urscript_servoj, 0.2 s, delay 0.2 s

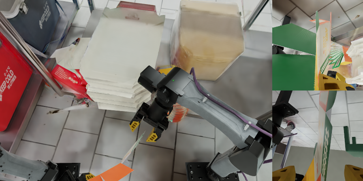R joints 48 95 92 -86 -45 75, 112 -34 241, -52 48 -71, -52 -83 -19, 47. L joints -121 70 85 -87 -31 114, -37 99 288, 32 -49 -81, 77 63 -7, 2. Camera -34 -18 875, 43 0 -90, -1 -100 0
servoj([0.8293, 1.6609, 1.6021, -1.5031, -0.7854, 1.3142]) # right
rq_move(125) # right
servoj([-2.1062, 1.2294, 1.4849, -1.5223, -0.5450, 1.9880]) # left
rq_move(251) # left

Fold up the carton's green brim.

servoj([0.7989, 1.6381, 1.5723, -1.4669, -0.8166, 1.3898]) # right
rq_move(240) # right
servoj([-1.9978, 1.1685, 1.5066, -1.4216, -0.5164, 1.9766]) # left
rq_move(255) # left
